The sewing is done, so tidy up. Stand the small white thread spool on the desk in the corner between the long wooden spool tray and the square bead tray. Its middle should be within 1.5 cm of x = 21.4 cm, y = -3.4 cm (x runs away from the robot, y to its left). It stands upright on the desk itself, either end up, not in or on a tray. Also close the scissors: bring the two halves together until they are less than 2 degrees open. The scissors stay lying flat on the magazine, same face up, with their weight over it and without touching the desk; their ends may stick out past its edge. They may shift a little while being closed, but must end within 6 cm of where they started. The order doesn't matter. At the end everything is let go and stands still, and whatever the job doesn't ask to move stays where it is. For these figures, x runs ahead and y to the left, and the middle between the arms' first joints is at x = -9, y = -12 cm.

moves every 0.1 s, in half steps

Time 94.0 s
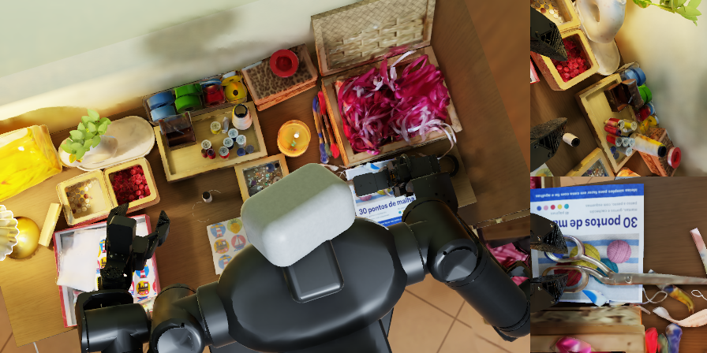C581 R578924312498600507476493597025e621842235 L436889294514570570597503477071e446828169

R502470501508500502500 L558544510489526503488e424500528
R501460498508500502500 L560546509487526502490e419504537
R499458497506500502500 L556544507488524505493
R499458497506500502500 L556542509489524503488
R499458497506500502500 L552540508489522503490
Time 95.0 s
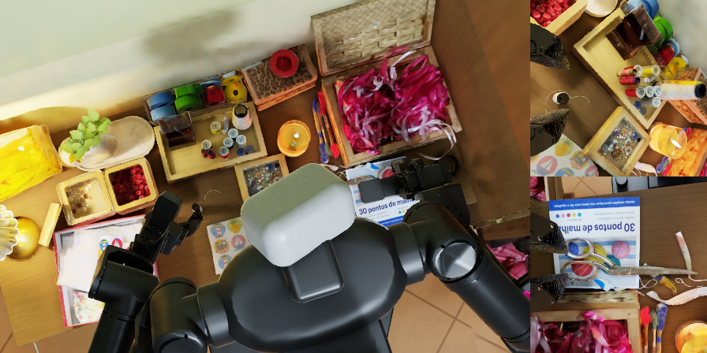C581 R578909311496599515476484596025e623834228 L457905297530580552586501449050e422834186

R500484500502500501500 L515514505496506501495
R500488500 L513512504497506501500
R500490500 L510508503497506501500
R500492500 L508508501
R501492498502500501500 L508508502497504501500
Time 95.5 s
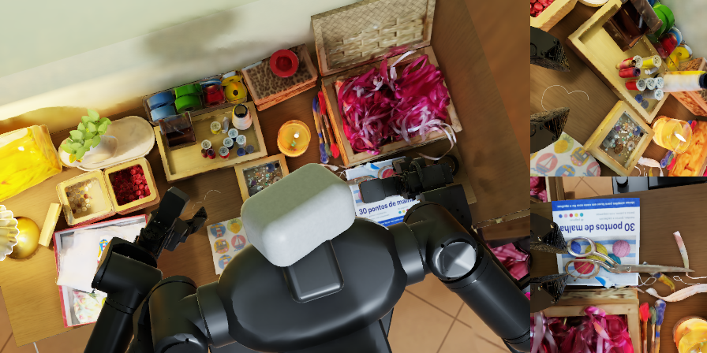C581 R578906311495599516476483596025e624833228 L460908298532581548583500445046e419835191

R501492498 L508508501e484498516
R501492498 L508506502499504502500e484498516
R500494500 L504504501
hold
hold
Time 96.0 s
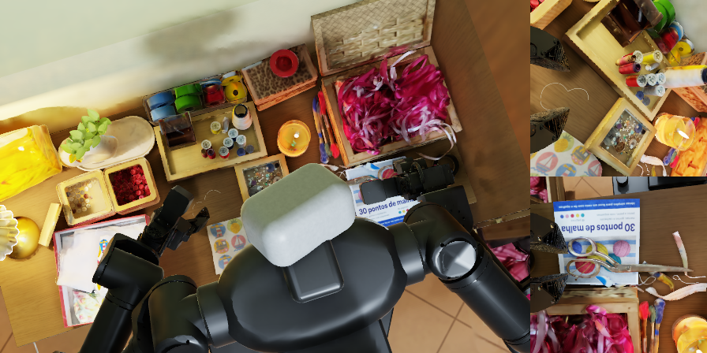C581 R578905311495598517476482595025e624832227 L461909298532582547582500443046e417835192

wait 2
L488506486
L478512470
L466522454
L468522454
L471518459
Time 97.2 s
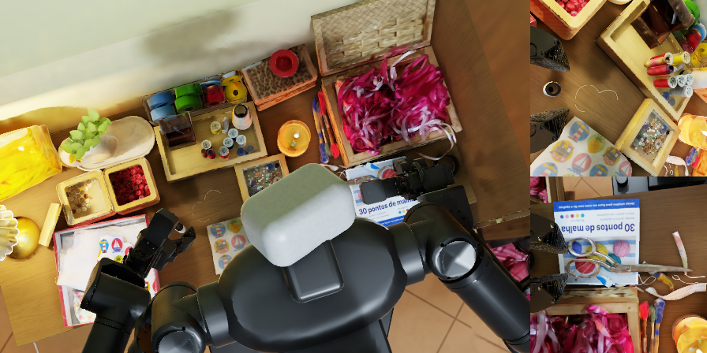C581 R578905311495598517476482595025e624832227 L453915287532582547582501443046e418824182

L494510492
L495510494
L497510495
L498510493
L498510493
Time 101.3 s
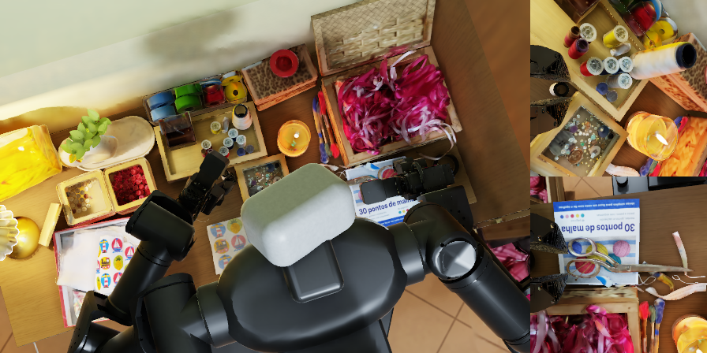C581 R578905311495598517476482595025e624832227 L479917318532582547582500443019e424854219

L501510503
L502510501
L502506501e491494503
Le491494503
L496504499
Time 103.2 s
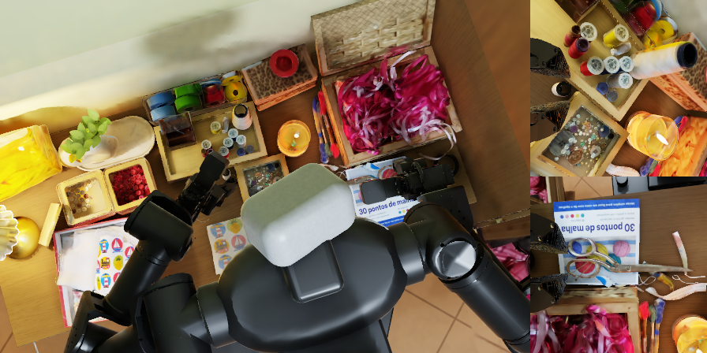C581 R578905311495598517476482595025e624832227 L478916317533582547582500443029e422853218

L480444471
L473428460
L471426459
L472434464
L481462479
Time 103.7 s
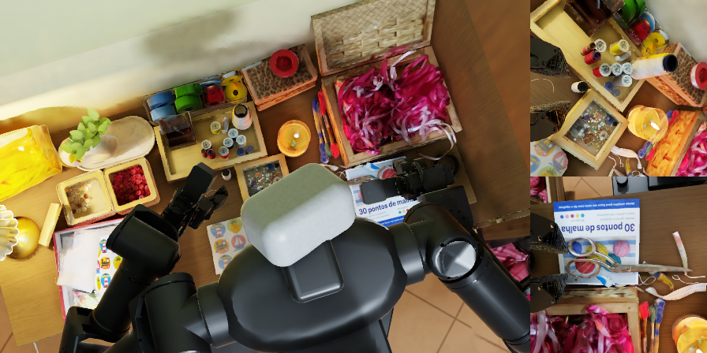C581 R578905311495598517476482595025e624832227 L473901309533582547582500443029e419849212

L492488493
L499502496
L501502496e492494504
Le492494504
L495500503
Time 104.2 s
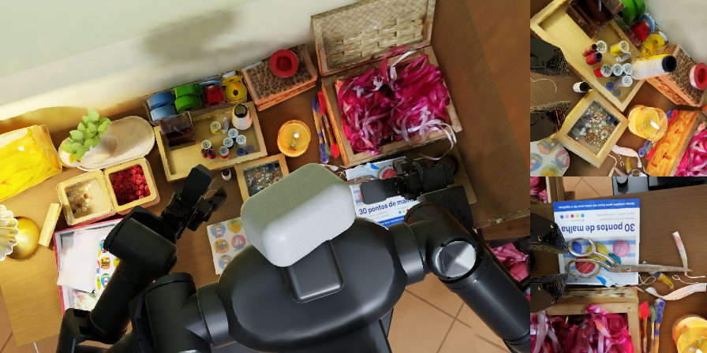C581 R578905311495598517476482595025e624832227 L473900308533582547582500443029e419848211

L497500501
hold
hold
hold
hold
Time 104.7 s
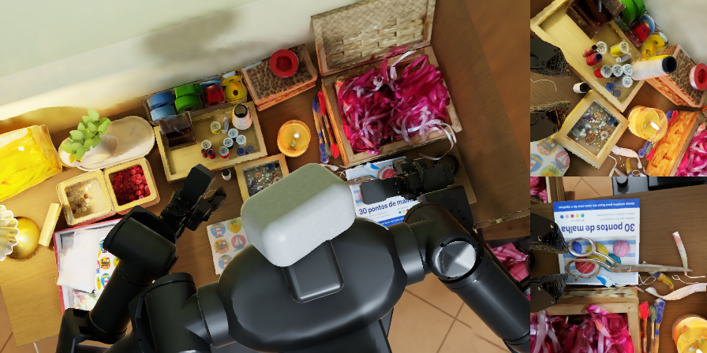C581 R578905311495598517476482595025e624832227 L473900308533582547582500443029e418848211

hold
hold
hold
hold
hold
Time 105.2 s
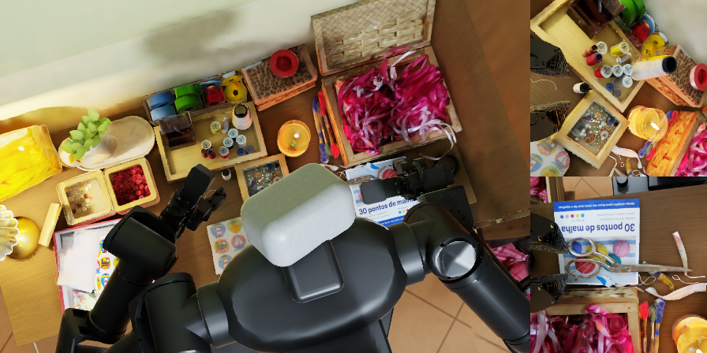C581 R578905311495598517476482595025e624832227 L473900308533582547582500443029e418848211

hold
hold
hold
hold
hold
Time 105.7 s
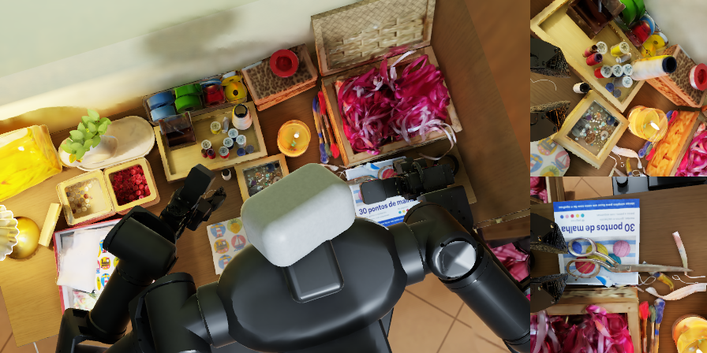C581 R578905311495598517476482595025e624832227 L473900308533582547582500443029e418848211

done
